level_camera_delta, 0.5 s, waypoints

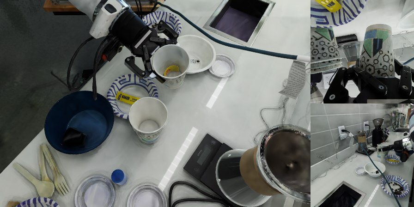R 47 403 303, 76 39 -52, 62 -17 77, 79. Camera 540, 0 89 46, 100 0 0

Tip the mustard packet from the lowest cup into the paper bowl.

R471492527530511471501
